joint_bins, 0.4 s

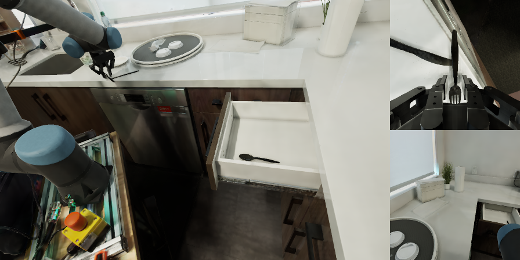R joints -191 -72 111 -141 -74 -230, 612 87 26, 26 23 -94, -66 75 0, 23. Camera -351 -446 420, 73 10 -67, -1 -99 -16

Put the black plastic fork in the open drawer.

128 128 128 128 128 128 68
